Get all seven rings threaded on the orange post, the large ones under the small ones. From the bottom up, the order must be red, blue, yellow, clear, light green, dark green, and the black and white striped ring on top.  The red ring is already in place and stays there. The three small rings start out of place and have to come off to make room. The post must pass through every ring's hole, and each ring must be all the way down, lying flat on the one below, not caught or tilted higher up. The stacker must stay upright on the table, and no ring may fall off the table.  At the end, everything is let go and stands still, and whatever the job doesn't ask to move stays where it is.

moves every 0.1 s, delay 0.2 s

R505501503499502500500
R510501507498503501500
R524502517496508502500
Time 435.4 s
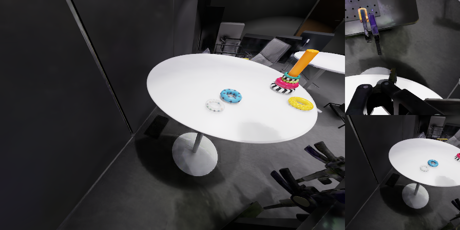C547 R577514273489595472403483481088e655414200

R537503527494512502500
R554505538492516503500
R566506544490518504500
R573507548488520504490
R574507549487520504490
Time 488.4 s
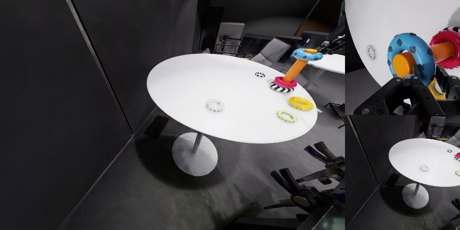C547 R659544378429570492570571505029e661446285

R504551504502498500490
R504544503502498500490
R503537502503498500490
R503529502503498500490
R504523502502498500490
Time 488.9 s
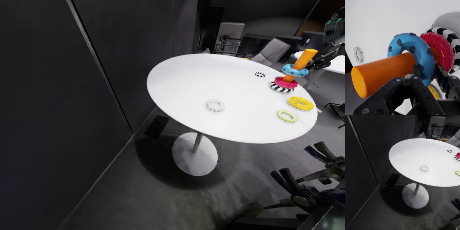C547 R659561377429570492570571505029e662453289

R504516501
R503511502
R503508503502498500490
R503506503503498500490
R503506503503498500514
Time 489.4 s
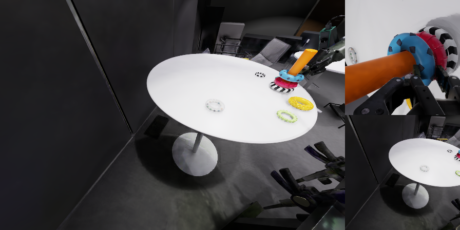C547 R659564377429570491570571506029e662455290

R502506502502499501507
R502505502501499501507
R501504502
R501502502
R500500502
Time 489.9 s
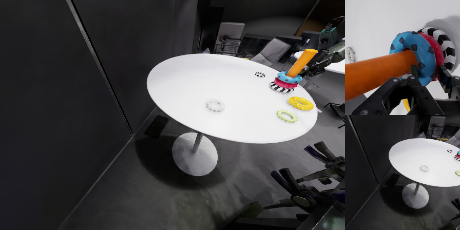C547 R660566377429570492570571508035e662455291

R500499502
hold
hold
hold
R499499498
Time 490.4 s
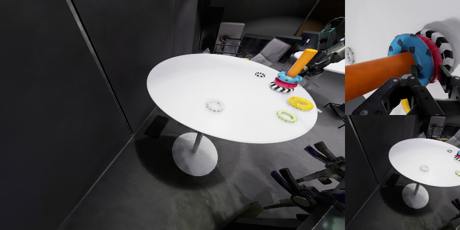C547 R660566378429570492570571509035e662456291

R499499498
R499499498
R499499498
hold
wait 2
R505495500
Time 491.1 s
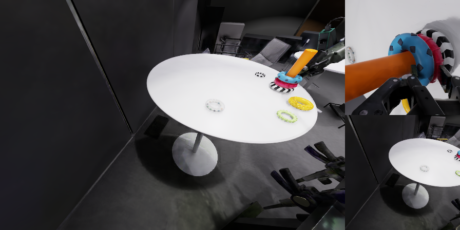C547 R660566377429570492569572508035e663456291

R509490501
R517482500
R524475498
R520478491499500498500
R514482483499500496500
R504490467499500494500
R496496452499499493500
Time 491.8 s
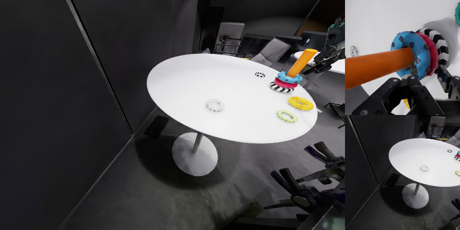C547 R666560378428569493569572508035e664454289

R491509434500499491500
R488518420501499490500
R488525418502499490495
R488528420502499490495
R491522436502499492500
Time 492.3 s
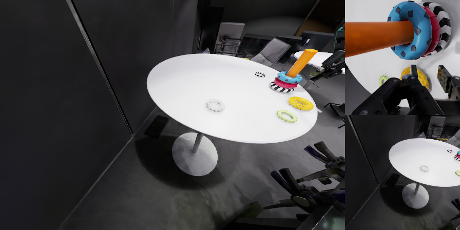C547 R664567359433574492574567507032e660444284

R494515451502499493500
R497505468503499495500
R500499480503499496500
R501495488503499497500
R501495491503499497500
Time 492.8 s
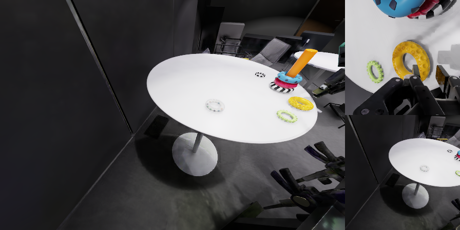C547 R662573346436577491576564506030e657438280

R501496492503499497500
R501497491503499497500
R500497492502499497500
R499497494
R499498496
